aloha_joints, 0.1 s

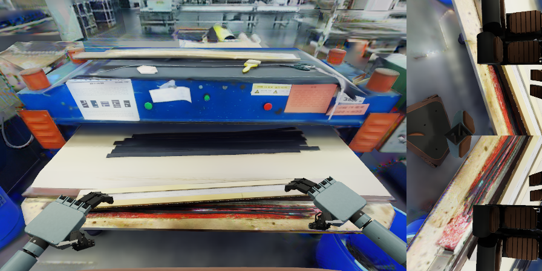R joints 94 -88 -56 -100 -100 -63 97, 401 -354 71, 6 0 -100, -100 -7 -6, 115, tips -77 -52 121, -110 -181 110, -87 -195 105, -14 -81 61, 5 -92 53. L joints -62 -114 -141 114 -101 -73 -71, 346 345 72, 5 0 -100, 100 7 5, 113, tips -79 58 117, -104 185 107, -79 197 103, -12 82 61, 8 92 53. Torso joints 187. Base. Camera 53 0 678, 77 -1 -63, 0 -100 0
[-1.076, -1.983, -2.461, 1.989, -1.758, -1.276, -1.235, 0.77, -0.079, 0.058, 0.117, -0.104, 0.185, 0.107, -0.079, 0.197, 0.103, -0.012, 0.082, 0.061, 0.008, 0.092, 0.053, 1.635, -1.529, -0.981, -1.749, -1.744, -1.103, 1.693, 0.79, -0.077, -0.052, 0.121, -0.110, -0.181, 0.110, -0.087, -0.195, 0.105, -0.014, -0.081, 0.061, 0.005, -0.092, 0.053, 0.187, 0.000, 0.000, 0.000]

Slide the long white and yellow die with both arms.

[-1.076, -1.983, -2.461, 1.989, -1.758, -1.276, -1.235, 0.78, -0.079, 0.057, 0.118, -0.104, 0.185, 0.107, -0.079, 0.197, 0.103, -0.012, 0.082, 0.061, 0.008, 0.092, 0.053, 1.635, -1.530, -0.981, -1.749, -1.744, -1.104, 1.693, 0.80, -0.077, -0.051, 0.121, -0.110, -0.181, 0.110, -0.087, -0.195, 0.105, -0.014, -0.081, 0.062, 0.005, -0.092, 0.053, 0.187, 0.010, 0.000, 0.000]
